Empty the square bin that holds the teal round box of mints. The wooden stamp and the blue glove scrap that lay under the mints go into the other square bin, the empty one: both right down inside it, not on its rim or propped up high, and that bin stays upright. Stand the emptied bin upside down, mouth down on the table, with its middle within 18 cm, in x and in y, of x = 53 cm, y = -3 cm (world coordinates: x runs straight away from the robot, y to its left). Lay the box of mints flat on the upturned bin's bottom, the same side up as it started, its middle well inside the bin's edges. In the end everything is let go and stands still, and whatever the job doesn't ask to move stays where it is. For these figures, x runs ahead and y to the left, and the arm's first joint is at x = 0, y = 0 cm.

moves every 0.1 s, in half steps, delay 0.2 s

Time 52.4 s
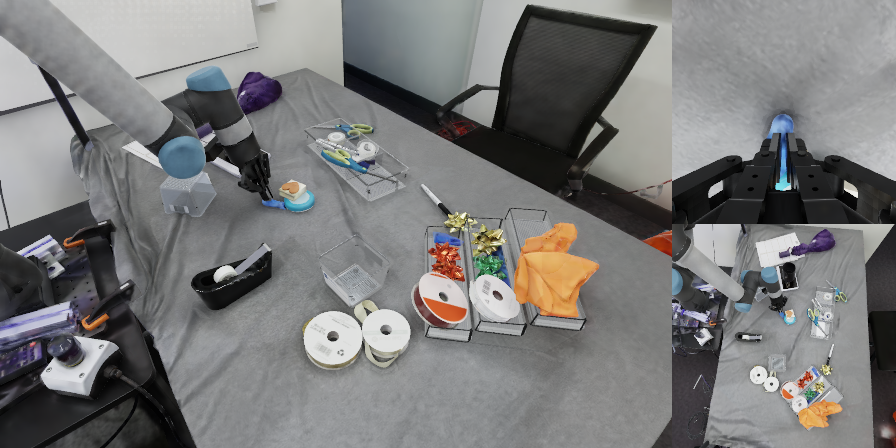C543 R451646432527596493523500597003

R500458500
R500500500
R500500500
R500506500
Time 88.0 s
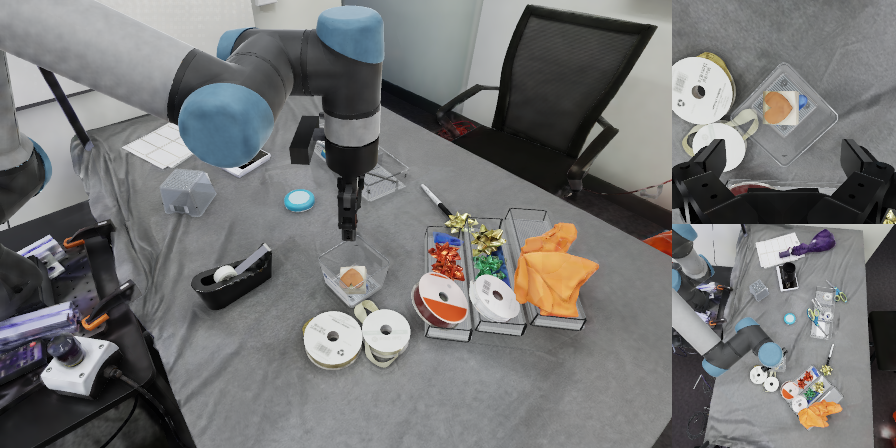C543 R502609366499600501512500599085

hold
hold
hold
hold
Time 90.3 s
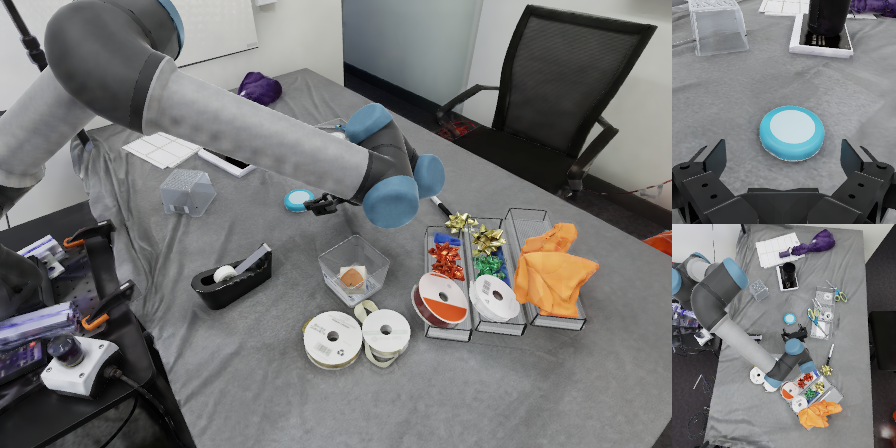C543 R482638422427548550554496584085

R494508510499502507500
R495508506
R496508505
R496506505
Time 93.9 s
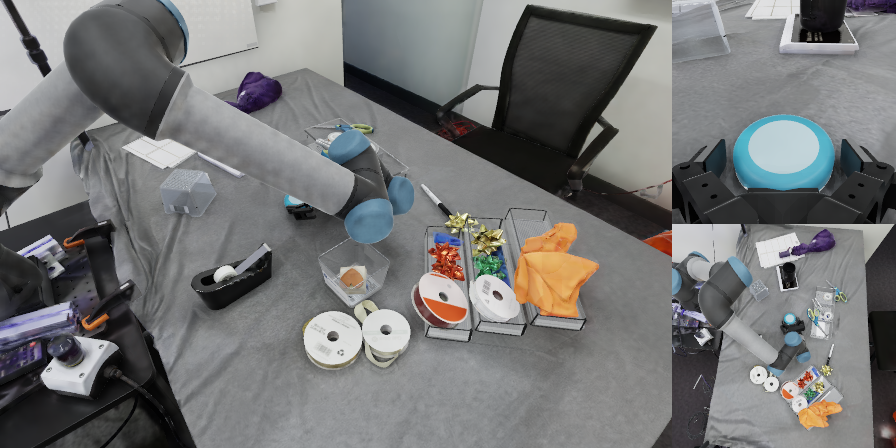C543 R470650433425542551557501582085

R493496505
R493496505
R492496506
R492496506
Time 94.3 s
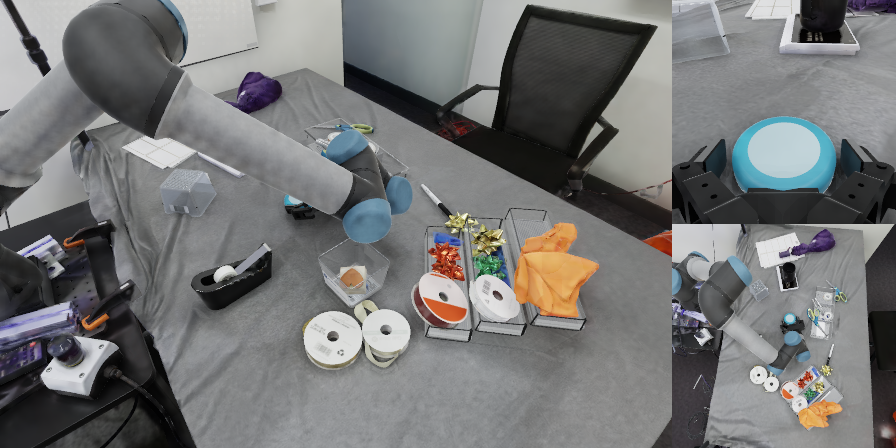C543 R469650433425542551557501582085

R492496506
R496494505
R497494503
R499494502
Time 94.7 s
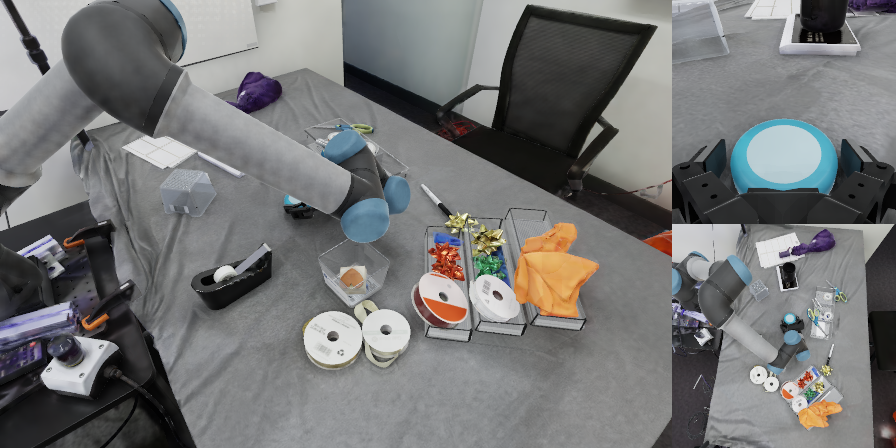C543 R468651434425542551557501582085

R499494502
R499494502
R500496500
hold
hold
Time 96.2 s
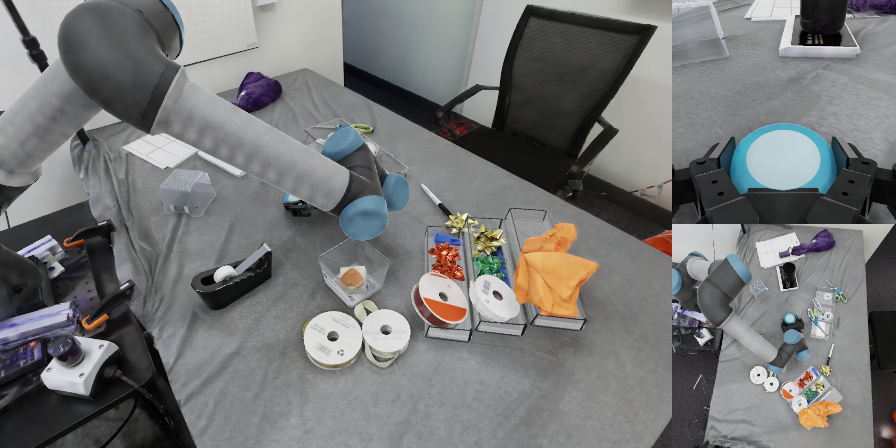C543 R468650434425542551557500582070

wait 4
R500488500
R500476500
R500466500
R500456500
R500450500
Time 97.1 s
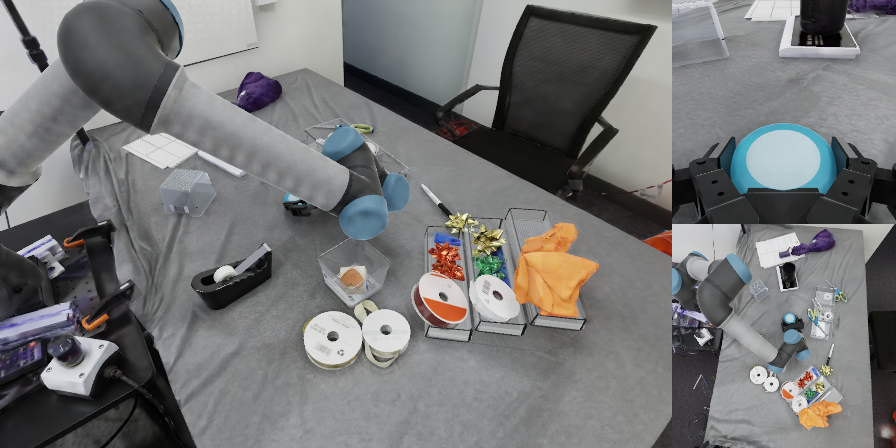C543 R468649434425542551557500582070

R500446500
R500446500
R500444500
R500456500
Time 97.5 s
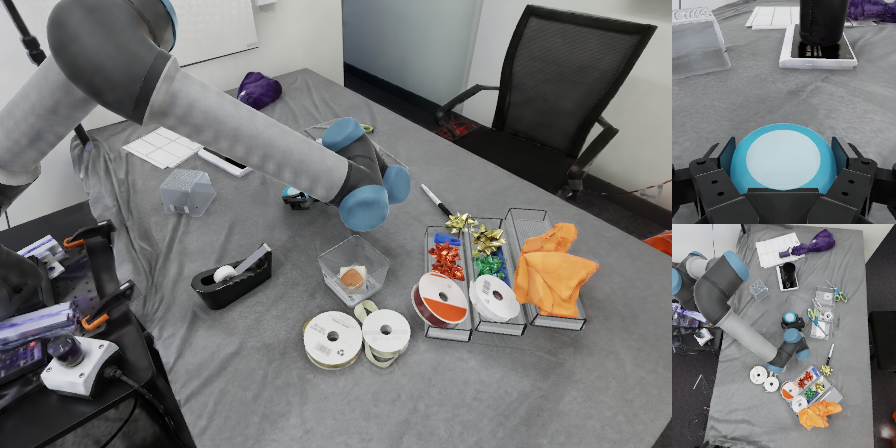C543 R468644434425542551557500582070

R500468500
R501478498
R503486500
R503492500
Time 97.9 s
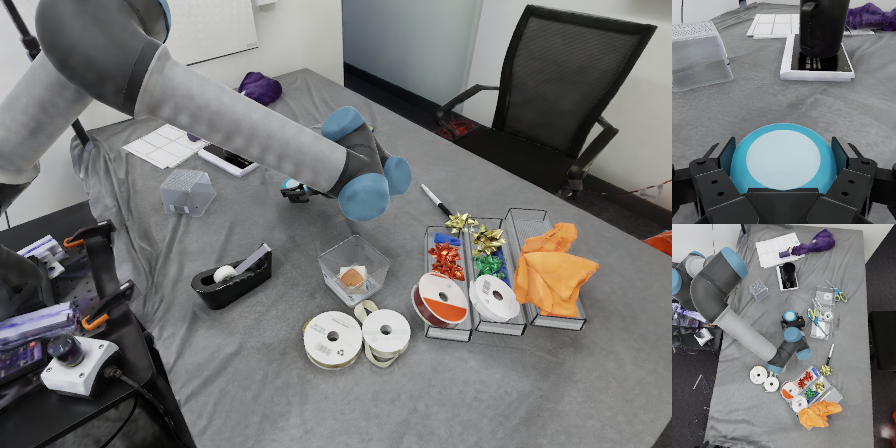C543 R467639434425542551557501582070

R503496500
hold
hold
hold
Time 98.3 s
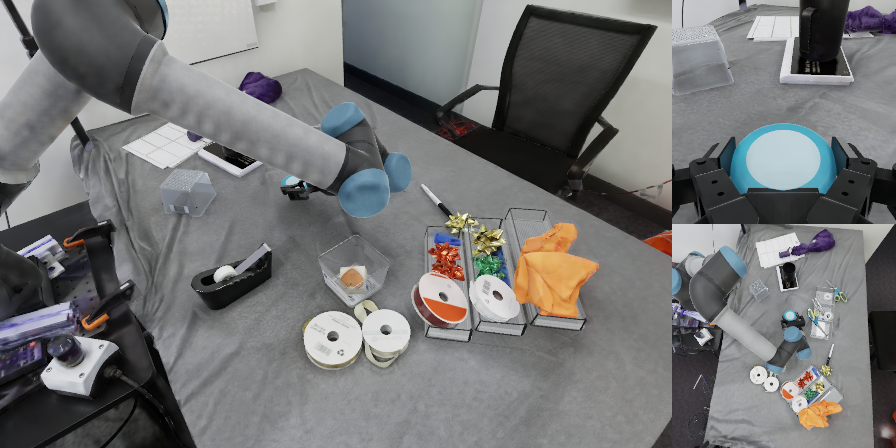C543 R468638434425542551557500582070

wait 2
R490496499489504509490
R482488500477510517490
R472480499466516527490
R465474501458520533490
R461470503454522535490
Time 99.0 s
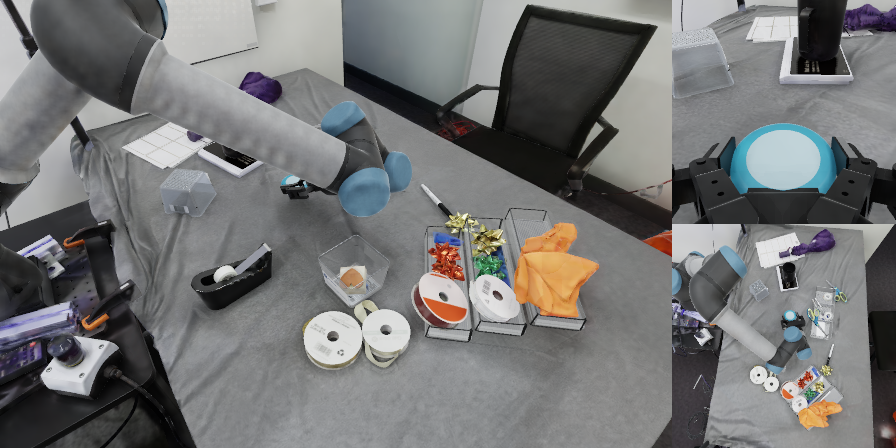C543 R467637434425542551558505581070

R458468503452524538490
R458468503452524538490
R458468503452524538490
R458468503452524538490
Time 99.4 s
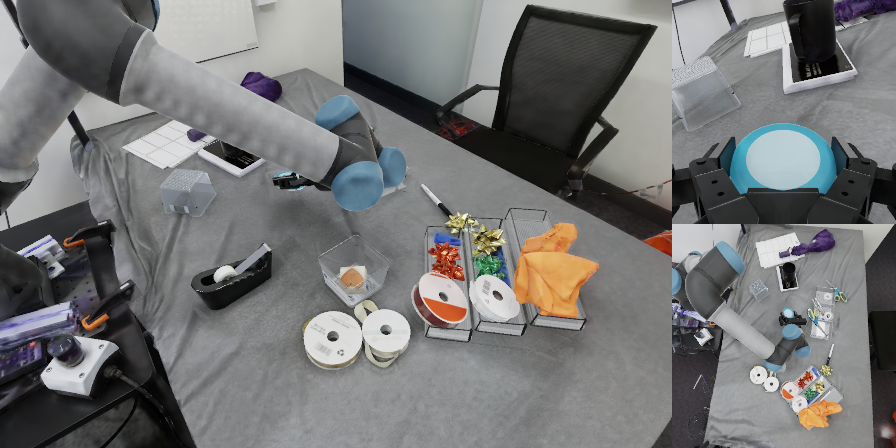C543 R463634434424541551563527573070

R458468503452524538490
R458470503450524539490
R455472503450524539490
R455474503452522538490
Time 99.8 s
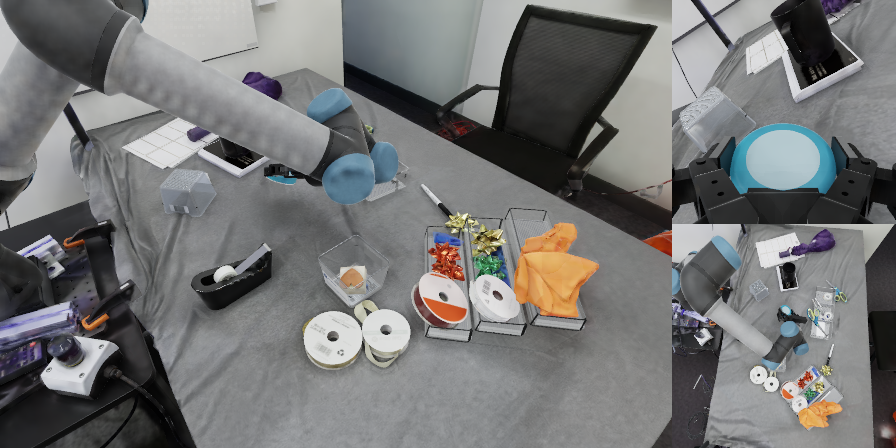C543 R459630434423539550564550558070

R452476504452520538490
R461480503462516528490
R459484504462514528490
R458484503462514528490
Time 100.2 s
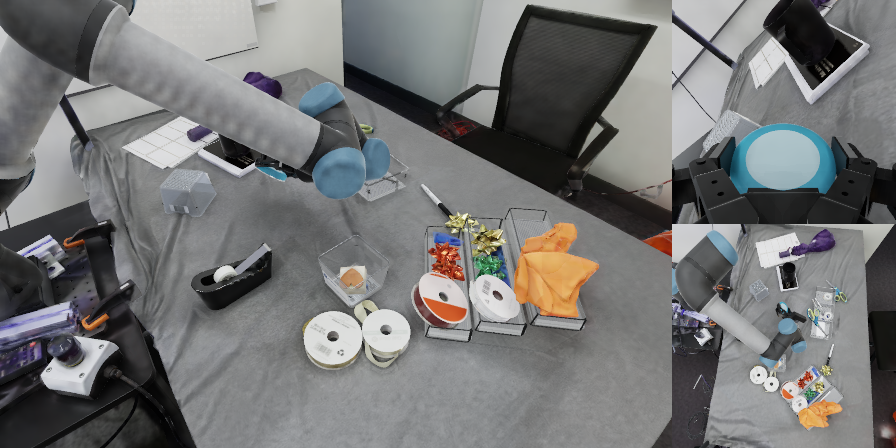C543 R454627434422537550559570540070

R461488503468510525490
R458488503465512525490
R455490503464512527490
R461492503468510525490
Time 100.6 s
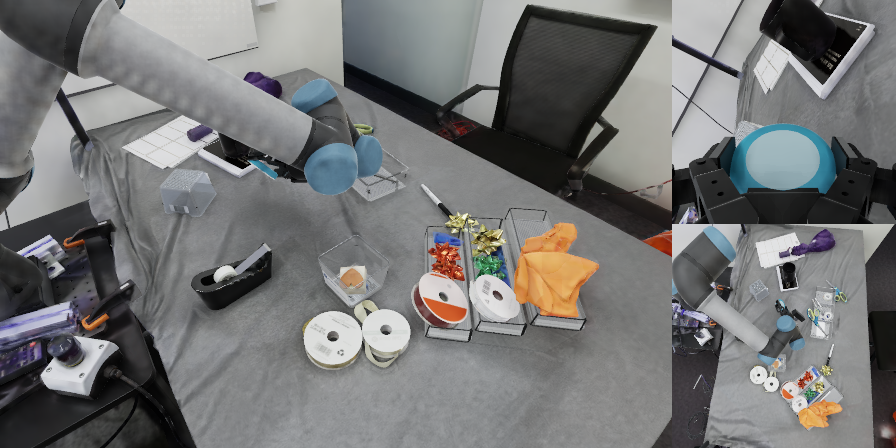C543 R450625435421536549553581526070

R458492503465512525490
R456490502464512527490
R459492502468510525490
R456490502465512525490
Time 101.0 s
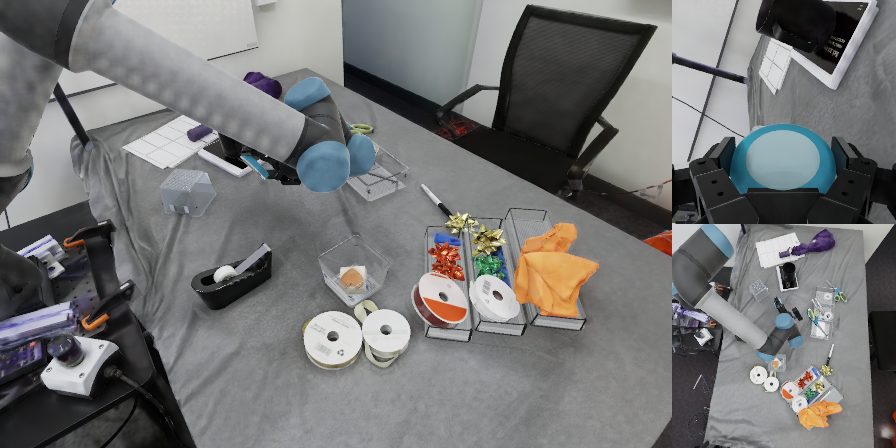C543 R446624435419535548545589511070

R453490502462512528490
R459492502468510525490
R456492502465512525490
R455492503464512527490
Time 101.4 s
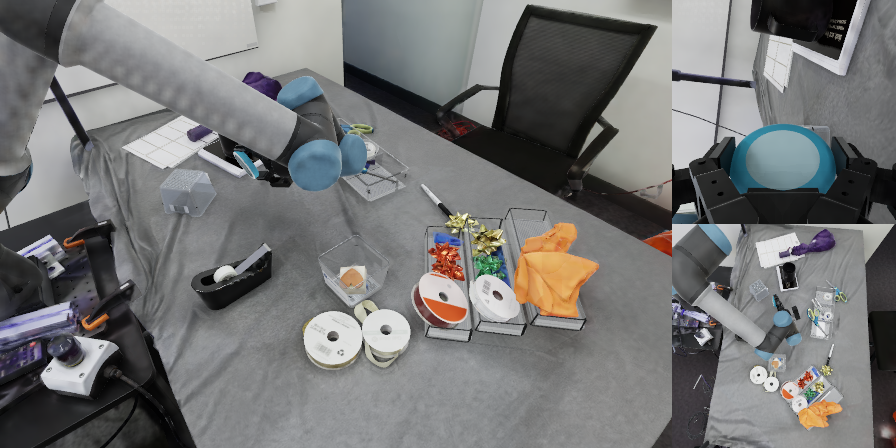C543 R441623435418533547535593496070

R461492503469510524490
R458492503465512525490
R455492503464512527490
R461492503468512525490
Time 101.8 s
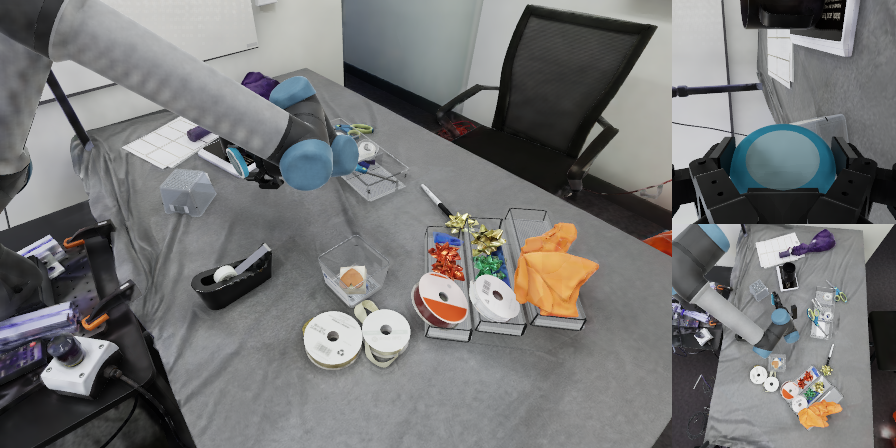C543 R436622435417531546525595481070

R458494503465512525490
R455494503464512527490
R461494503466510524490
R456496502465510525490
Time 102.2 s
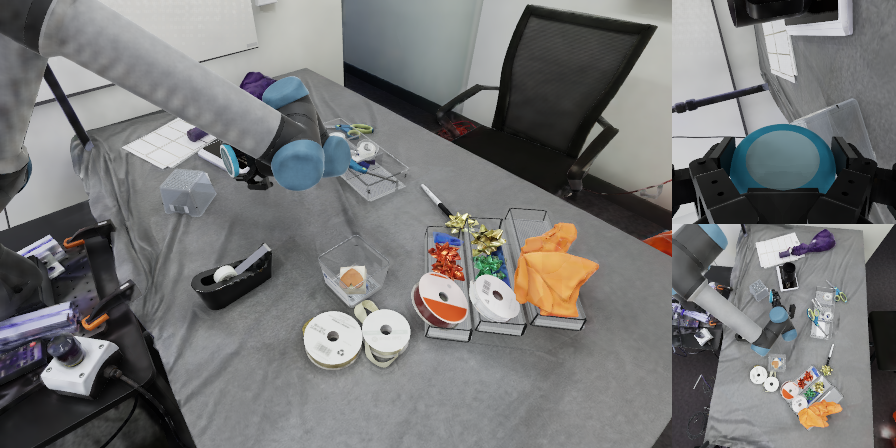C543 R432621435416529546514593466070

R455496503462508525490
R458496503466508524490
R455498503463508524490
R453498502462508525490
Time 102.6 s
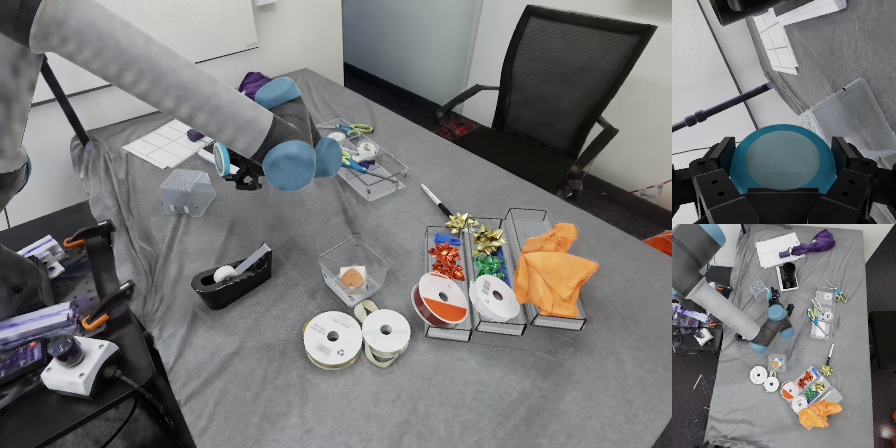C543 R427621435415527546503588453070

R458498503465506522490
R455500503463506524490
R453500502462508525490
R456500502465506522490
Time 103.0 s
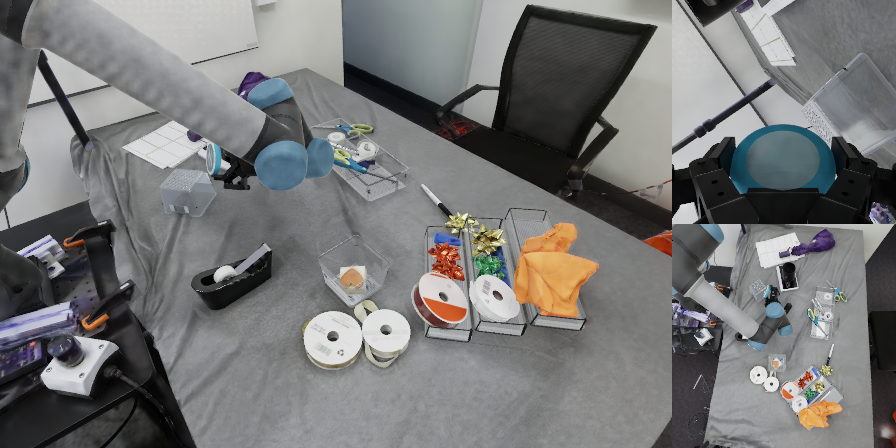C543 R423620436414526545493580440070

R455500500463508524490
R452500501462508525490
R456500502465506522490
R453498502463506524490
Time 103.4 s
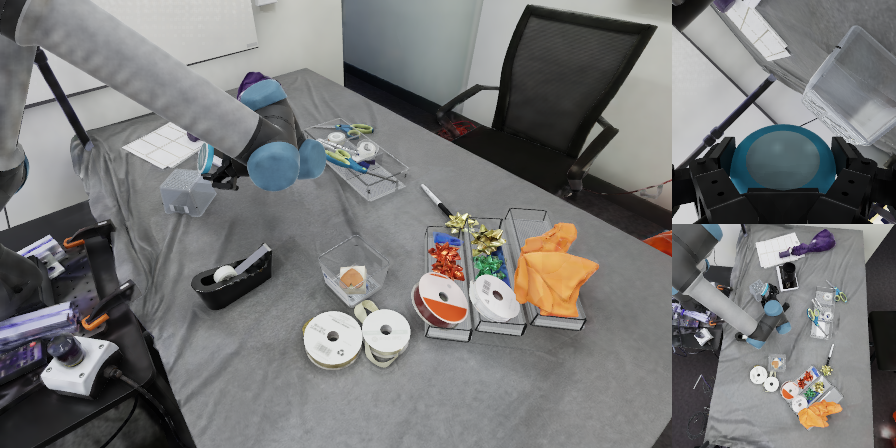C543 R418620436413524543484569429070

R453498502462508525490
R458498503465506522490
R456500502462508525490
R453502502458508527490
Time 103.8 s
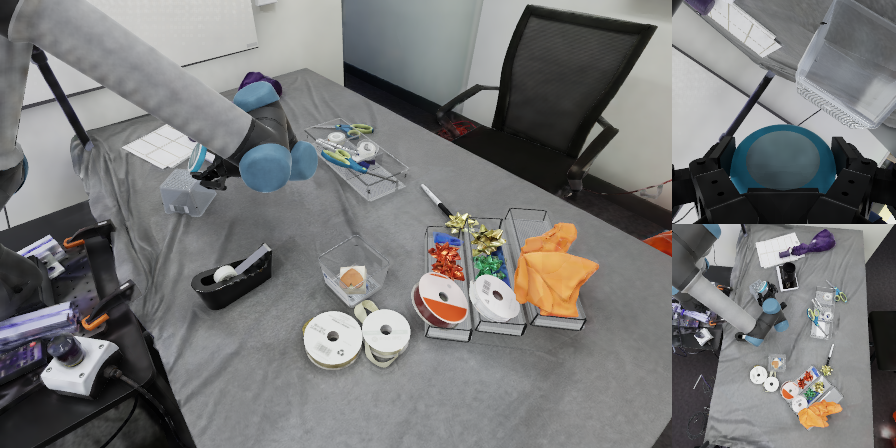C543 R413620436412522543475555420070

R461502503465506522490
R461506503465506525490
R461508503468506525490
R462508504468506525490
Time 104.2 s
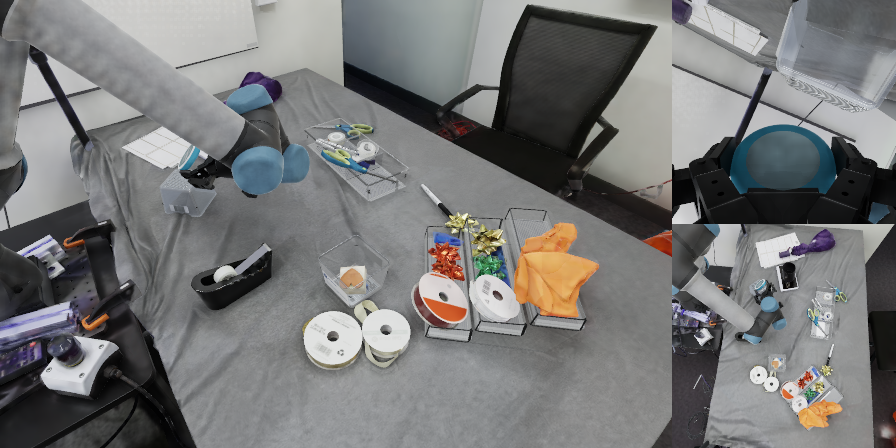C543 R408620436411520542468539414070

R463512503472504526490
R466516502475504526490
R469518502478502526490
R472518502480502523490
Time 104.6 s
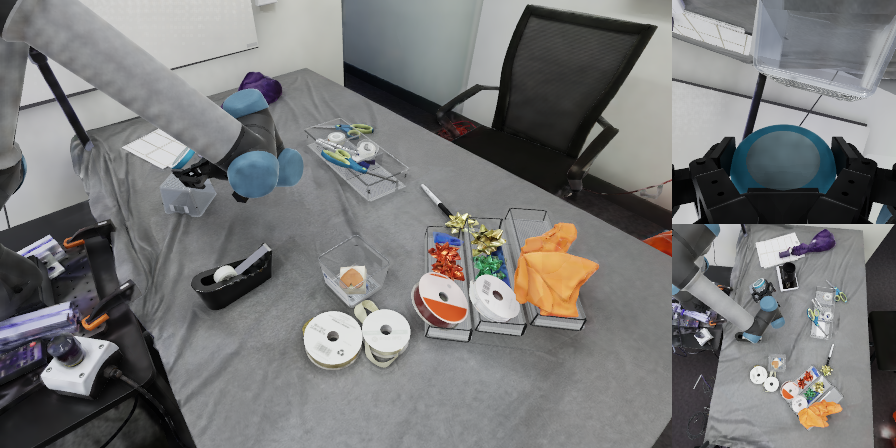C543 R405621436411517542463525410070

R475518502482502521490
R479514500486502517490
R482516500490502515490
R484516500492500512490
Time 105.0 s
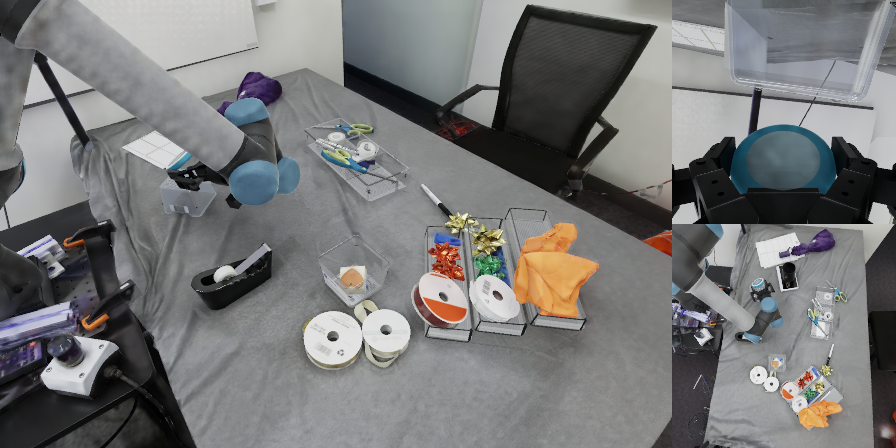C543 R402623436410513541460514409070

R486516501494500510490
R487516502495500509490
R489516501495500509490
R489514501495500509490
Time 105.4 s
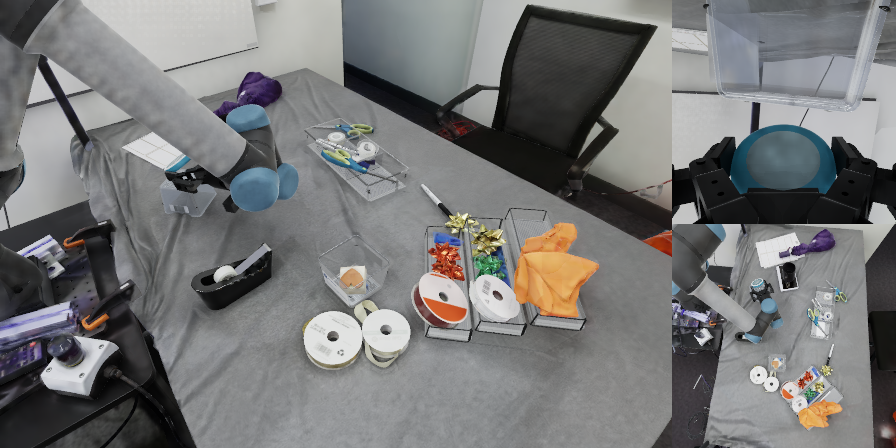C543 R401624436409510541460509409070

R490514502496500507490
R490512502495500506490
R492512501495500506490
R492510501495500506490
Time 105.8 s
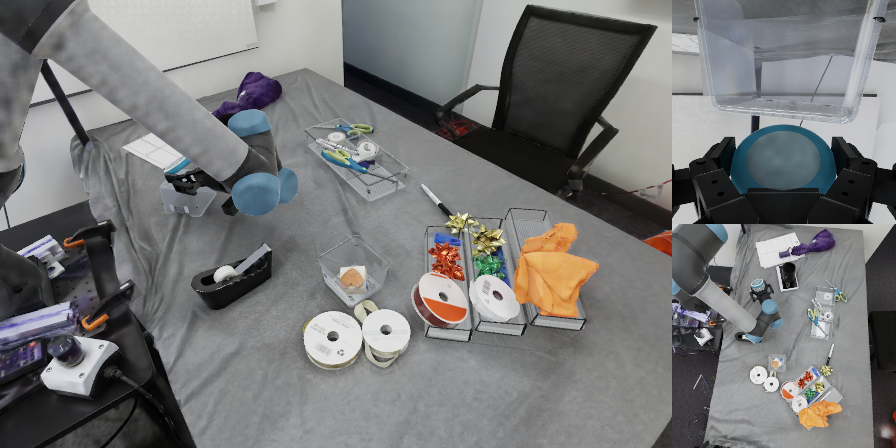C543 R400626436409508541459506409070

R492510501496500505490
R492510501498500506490
R492512501498500506490
R492512501498500506490
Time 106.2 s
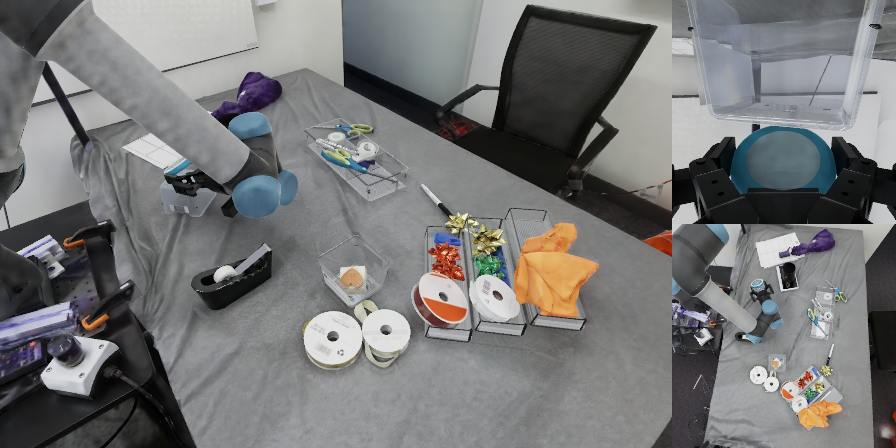C543 R400627436409508541459504409070

R492512501498500506490
R492510501498500506490
R492510501496500505490
R493510502496502505490
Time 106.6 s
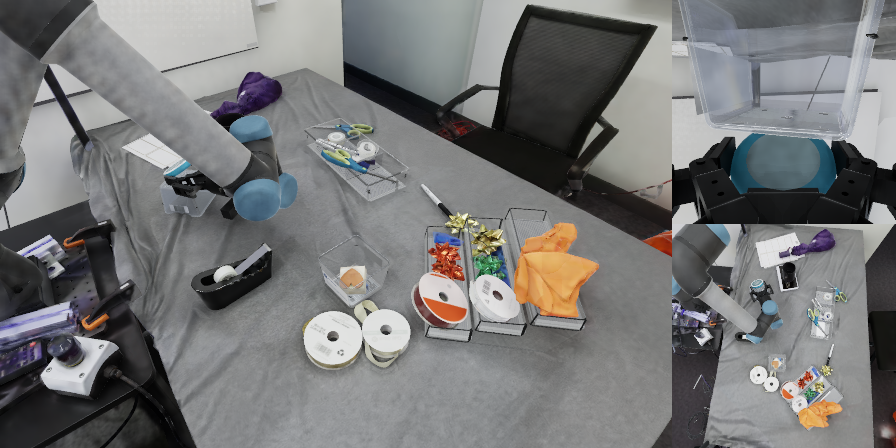C543 R399628436409507541459503409070

R493508502
R493506502
R493504502
R494504500
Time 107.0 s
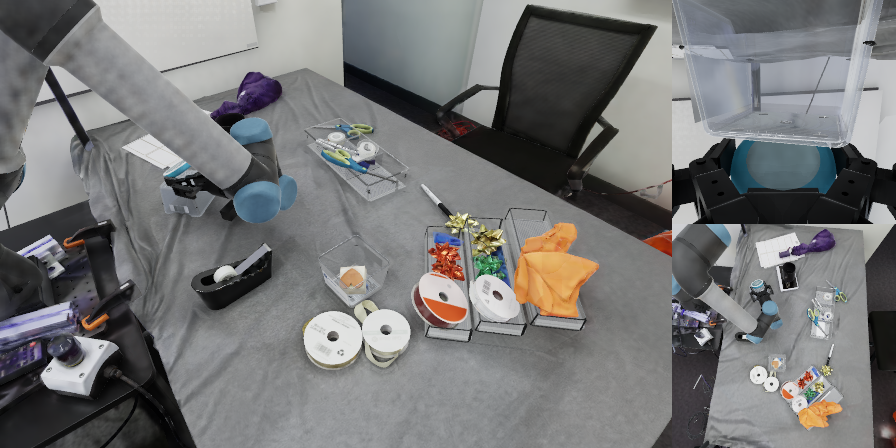C543 R399629436409506541459501409070

R494504500
R497502500
hold
hold
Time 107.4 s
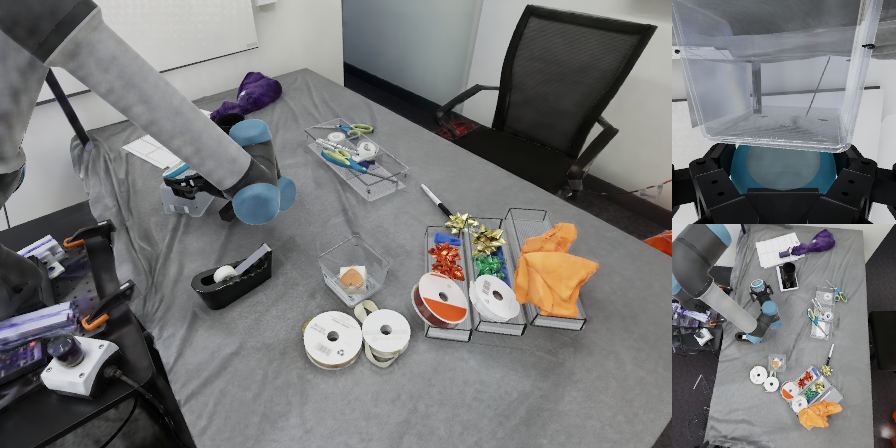C543 R398629437409506542458500409070

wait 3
R500500500500498500515
R500500500500498500515
R500500500500498500515
R500500500500500500515
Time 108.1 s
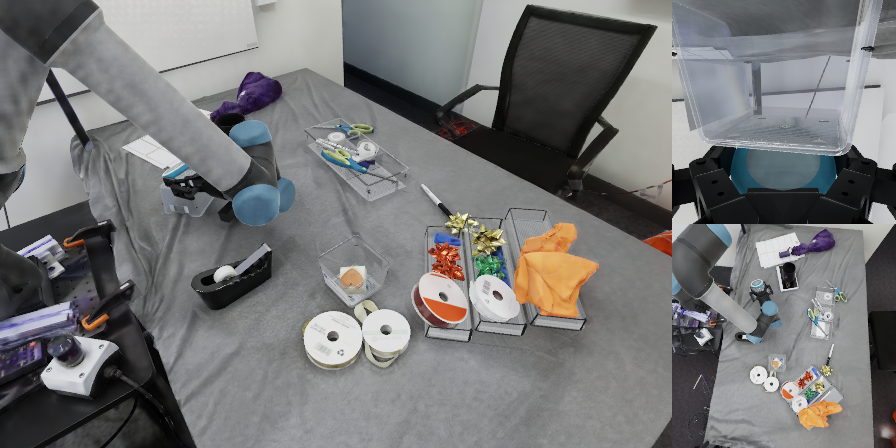C543 R398629437409505542458500409070

R500500500500500500512
hold
hold
hold
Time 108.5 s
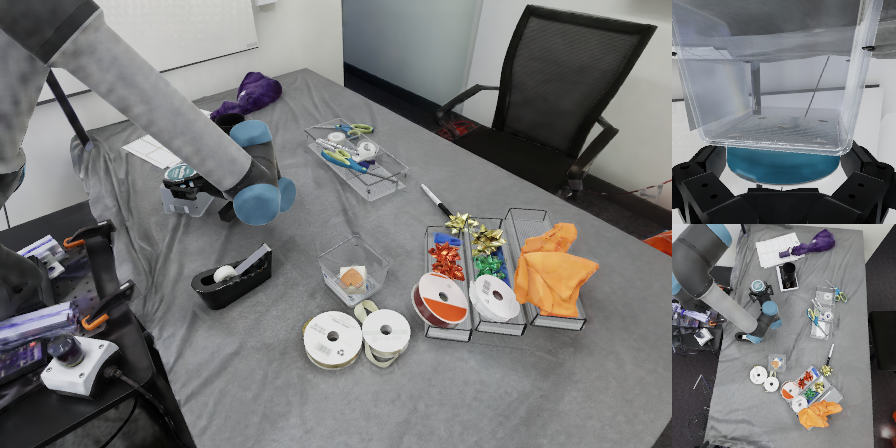C543 R398629437409505541459500409085

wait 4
R503488500
R504476498500500497500
R505466497
R508456497498500496500
R510452495497500495500
R510452495
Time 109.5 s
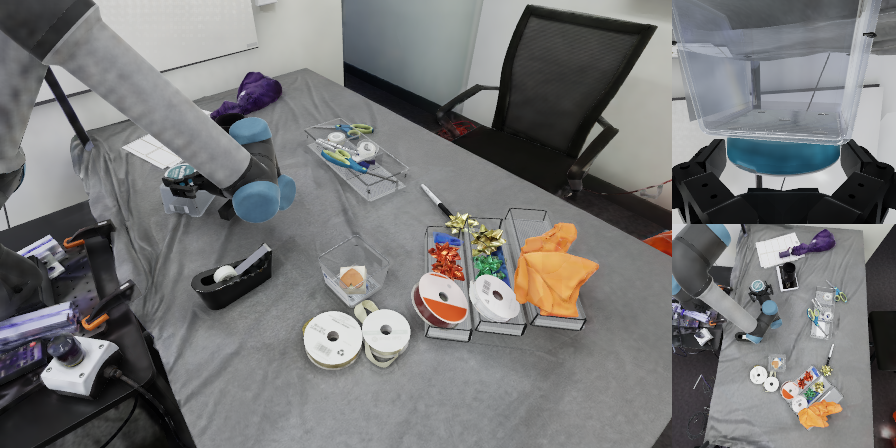C543 R398627437409506541459500409085

R511452494495500488500
R514452493491500479500
R514452493489500472500
R511462494490500475500
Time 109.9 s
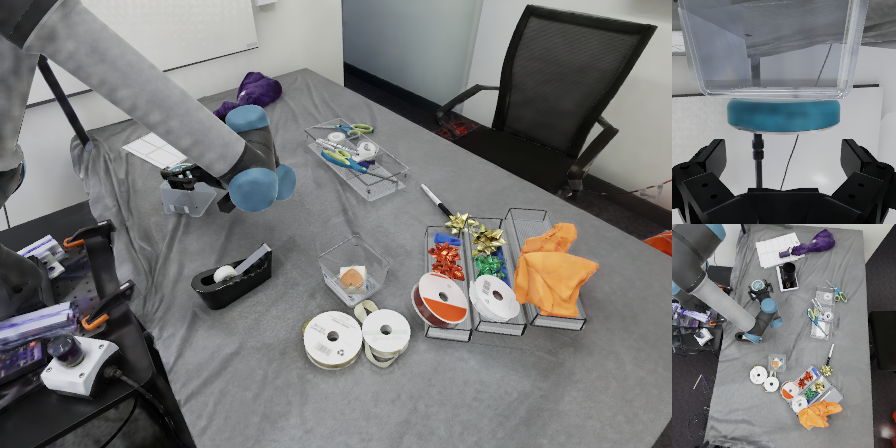C543 R399622436409508541459500409085

R512462492488500474500
R514462493487500473500
R515460492486500470500
R516458490485500466500
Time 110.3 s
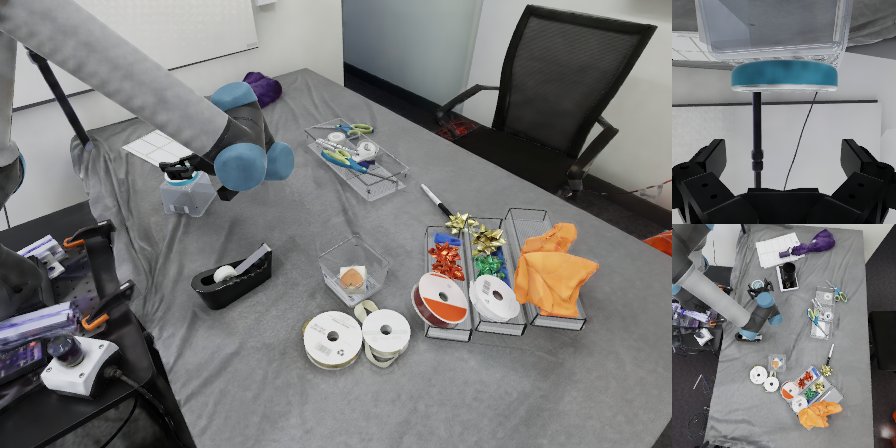C543 R401617436411520540459500409085

R516456490485500466500
R516454490483500464500
R511464494487500473500
R507474495490500481500
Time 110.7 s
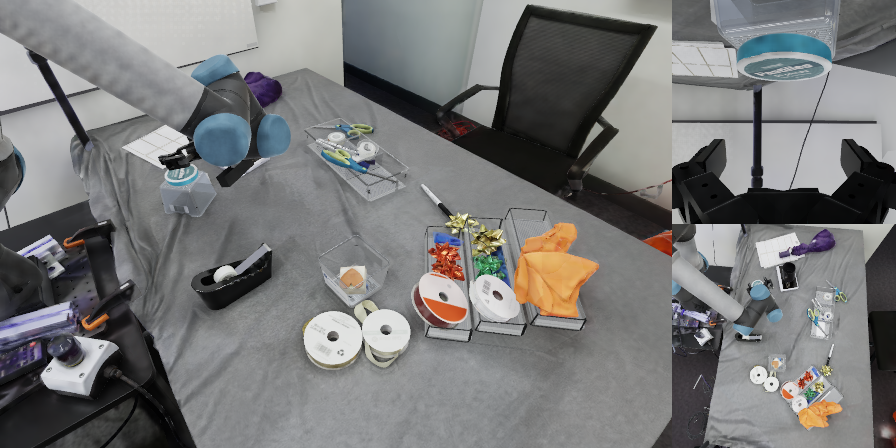C543 R403613435414533539459500409085

R504484498495500488500
R501490498498500493500
R500494500
hold
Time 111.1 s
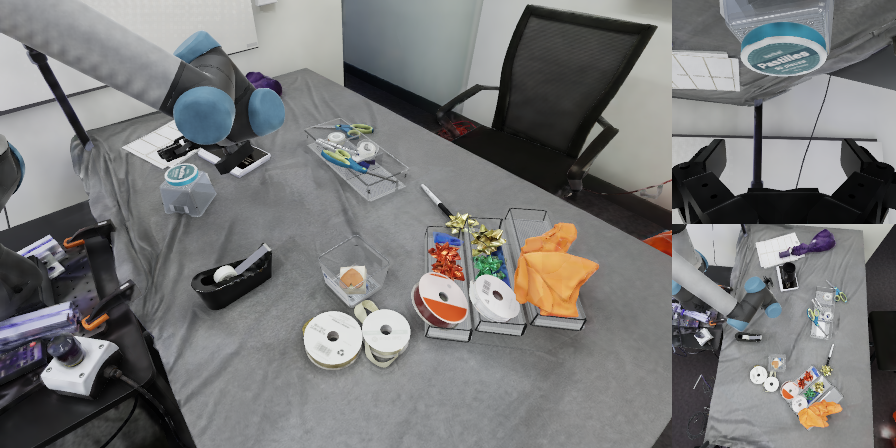C543 R404610434418543537459500409085

hold
hold
hold
hold
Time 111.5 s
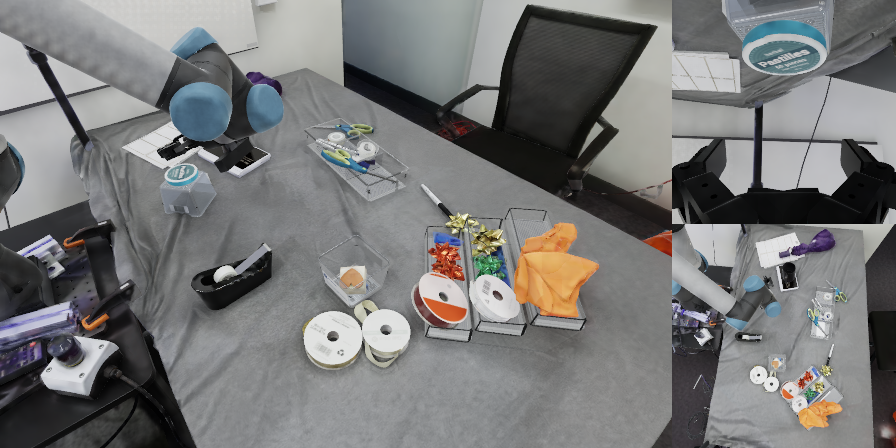C543 R404609434418544537459500409085

hold
hold
hold
hold
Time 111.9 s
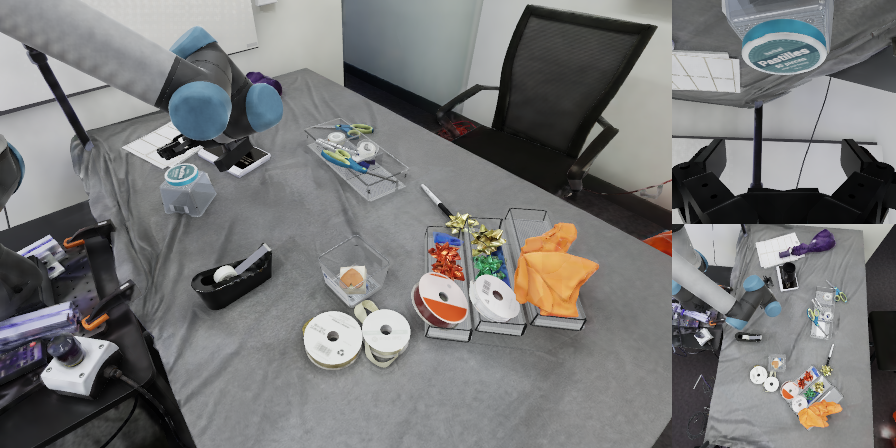C543 R404609434418544537459500409085

hold
hold
hold
hold
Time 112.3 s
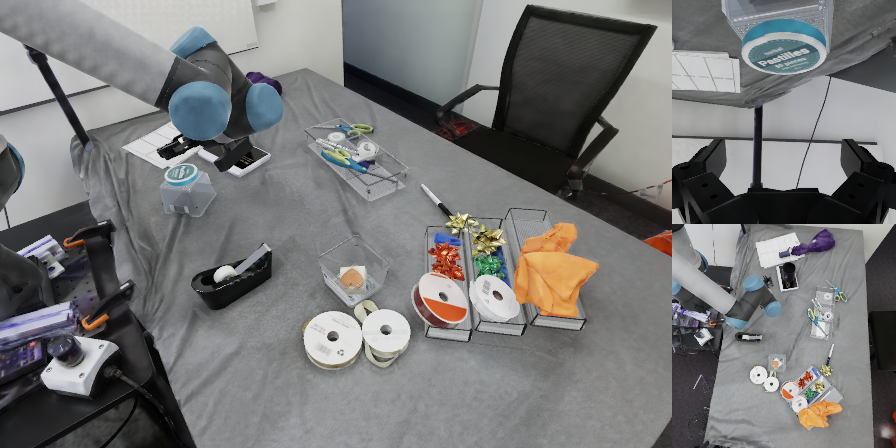C543 R404609434418544537459500409085

hold
hold
hold
hold
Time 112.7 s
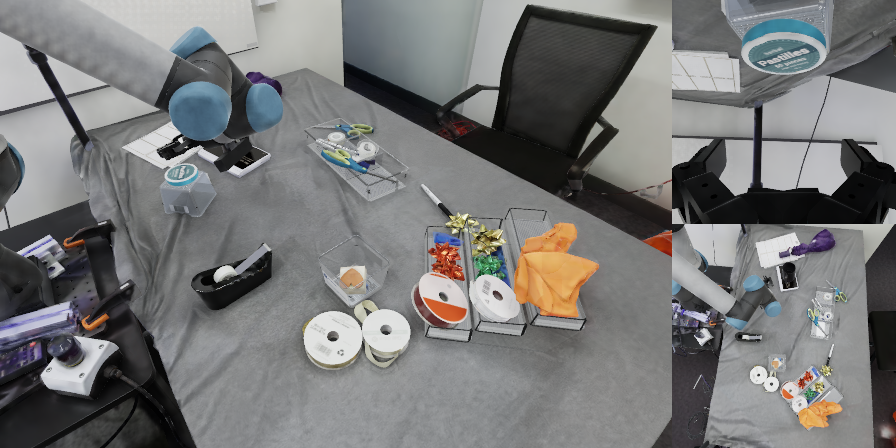C543 R404609434418544537459500409085

done
